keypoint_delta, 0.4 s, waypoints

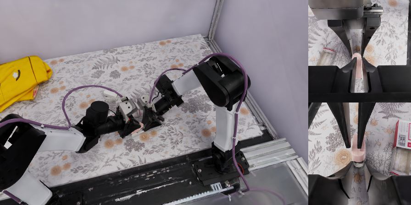R -42 774 432, -77 44 -46, -50 1 86, 25. L -66 722 414, 81 37 44, 48 -2 -87, 12. Camera 795, 0 81 58, 100 0 0

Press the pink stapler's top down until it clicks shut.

R500500500496500506503500494 L503521505494497513496497504
